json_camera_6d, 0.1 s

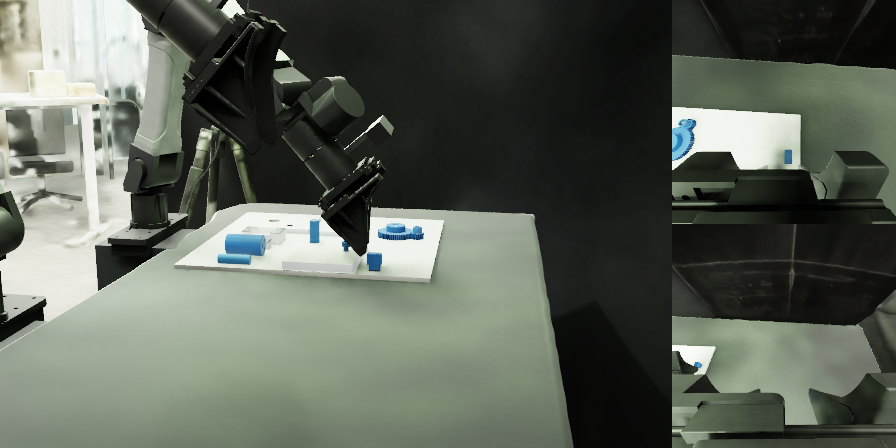R -80 -87 810, 74 67 3, -15 21 -97, 73. L 35 29 1164, 65 76 11, -11 23 -97, 47. Camera 333, 0 -97 -22
{"right": {"position": [-0.080, -0.087, 0.810], "rotation": [0.654, -0.714, -0.251, -0.145, 0.208, -0.967], "gripper": 0.073}, "left": {"position": [0.035, 0.029, 1.164], "rotation": [0.755, -0.611, -0.237, -0.115, 0.233, -0.966], "gripper": 0.047}}

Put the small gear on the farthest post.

{"right": {"position": [-0.080, -0.087, 0.810], "rotation": [0.654, -0.714, -0.252, -0.145, 0.208, -0.967], "gripper": 0.073}, "left": {"position": [0.040, 0.020, 1.153], "rotation": [0.736, -0.633, -0.242, -0.123, 0.226, -0.966], "gripper": 0.047}}
